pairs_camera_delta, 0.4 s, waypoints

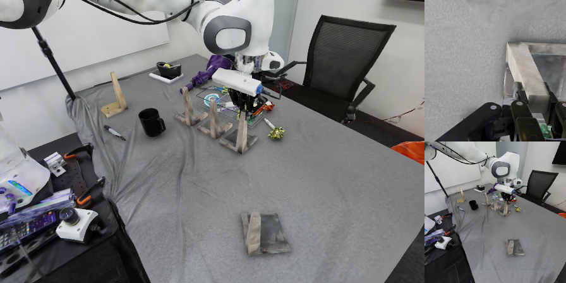R 109 -89 729, 1 72 69, -76 -44 48, 19. Camera 611, -6 -73 -68

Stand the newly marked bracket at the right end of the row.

position x=+4 y=+3 z=+2 rotation rx=+0.2 ry=+0.9 rz=-0.8 grip=-19
